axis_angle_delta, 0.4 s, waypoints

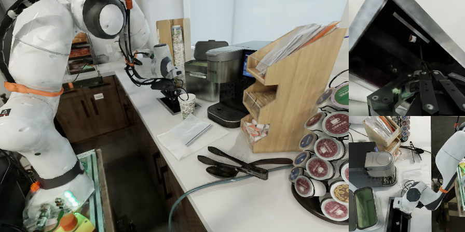R 571 334 326, 17 15 -97, -64 77 0, 2. Camera 199 -551 762, 34 80 -49, 90 -43 -10

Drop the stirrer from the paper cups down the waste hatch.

position: -0.1 -0.1 0.0; rotation: -0.93 0.33 0.15 0.1; gripper: 4.2
